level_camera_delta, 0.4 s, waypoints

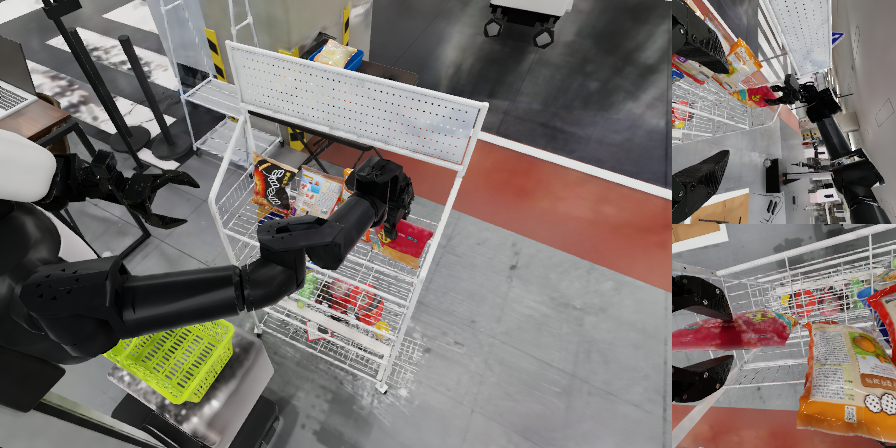R 181 849 645, 24 95 18, 51 -29 81, 47. L -344 693 603, 98 19 -11, -15 20 -97, 95. Camera 1043, 0 79 62, 100 0 0

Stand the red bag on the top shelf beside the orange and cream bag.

R527492538518501489520 L500500500500500500501
